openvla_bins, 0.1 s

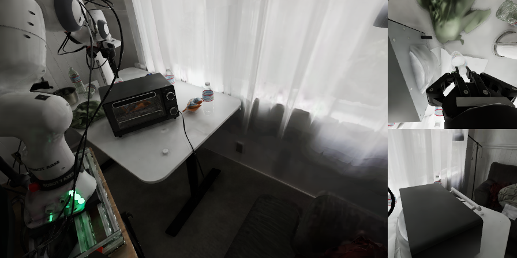R -477 -330 1165, 7 77 63, -46 -54 71, 27. Camera 632, -6 -78 -63

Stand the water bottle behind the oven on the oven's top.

127 121 123 127 127 129 0
